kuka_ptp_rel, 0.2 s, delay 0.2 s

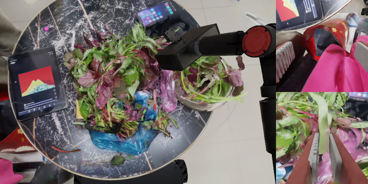R joints 154 -103 -84 -41 7 77 -29, 629 -101 143, 41 35 -84, 59 -81 -5, 11. L joints -53 91 108 -134 -114 -17 33, 401 411 164, 31 0 -95, -95 -3 -31, 70. Camera 360 18 648, 26 -7 -96, -6 -100 5

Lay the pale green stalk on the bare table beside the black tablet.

R: PTP_REL {A1 -2.36, A2 -2.46, A3 -1.56, A4 -3.73, A5 2.06, A6 2.12, A7 -3.98}
R: GRIP(8.3)
